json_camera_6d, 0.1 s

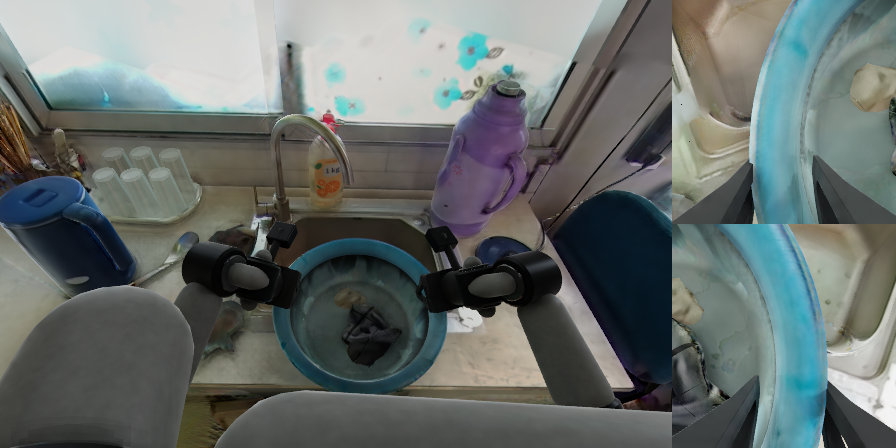R 182 133 654, -26 26 93, 94 -15 31, 37. L -96 126 648, 23 29 93, 94 18 -29, 34. Base. Camera 849, 3 -69 -72
{"right": {"position": [0.182, 0.133, 0.654], "rotation": [-0.219, -0.954, 0.206, 0.940, -0.150, 0.305], "gripper": 0.037}, "left": {"position": [-0.096, 0.126, 0.648], "rotation": [0.252, -0.941, 0.227, 0.940, 0.182, -0.289], "gripper": 0.034}, "base": [0.000, 0.000, 0.000]}

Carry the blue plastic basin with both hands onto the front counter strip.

{"right": {"position": [0.183, 0.133, 0.653], "rotation": [-0.218, -0.955, 0.201, 0.941, -0.150, 0.304], "gripper": 0.059}, "left": {"position": [-0.096, 0.126, 0.647], "rotation": [0.255, -0.942, 0.218, 0.939, 0.188, -0.288], "gripper": 0.060}, "base": [0.000, 0.000, 0.000]}
